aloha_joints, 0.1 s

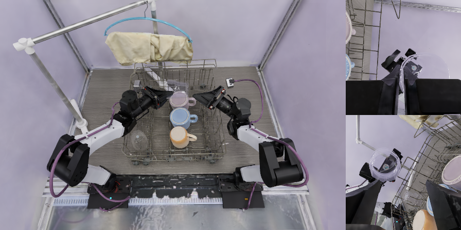R joints 9 77 30 59 -41 67, 324 -109 273, 61 77 16, 48 -21 -85, 88. L joints -31 81 44 33 16 -92, 342 17 275, 70 -71 -7, 9 -1 100, 8. Camera -161 -8 953, 50 1 -87, -1 -100 -2
[-0.533, 1.416, 0.769, 0.582, 0.281, -1.614, 0.09, 0.166, 1.341, 0.525, 1.027, -0.718, 1.171, 0.99]

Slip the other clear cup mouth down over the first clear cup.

[-0.565, 1.430, 0.732, 0.754, 0.206, -1.707, 0.00, 0.185, 1.279, 0.520, 1.132, -0.727, 1.241, 0.99]
